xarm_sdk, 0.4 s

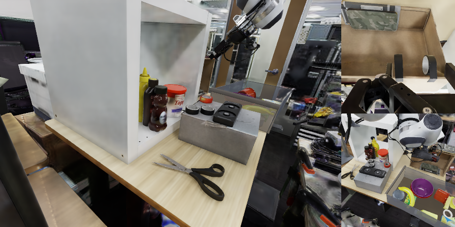R 603 -278 254, 63 4 -78, -4 100 2, 75. Camera 310 588 313, 46 -79 -40, -84 -54 10
arm.set_servo_cartesian([603.1, -278.2, 253.6, 178.4, 38.8, -178.6])
arm.set_gripper_position(732)

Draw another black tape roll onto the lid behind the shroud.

arm.set_servo_cartesian([634.9, -304.5, 250.5, 179.8, 41.8, -175.1])
arm.set_gripper_position(730)
